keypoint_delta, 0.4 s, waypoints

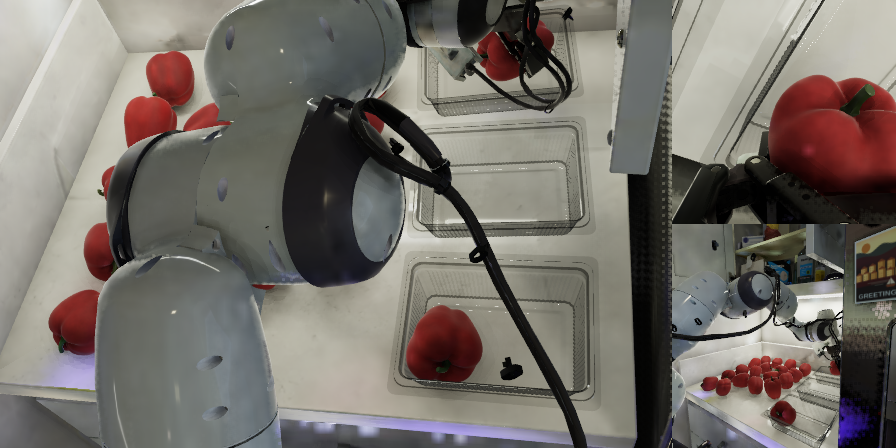R 93 762 793, 21 95 25, -45 -13 88, 77. Camera 848, -17 80 57, 98 21 0

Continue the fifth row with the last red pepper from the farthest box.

R423462384483494535520505464
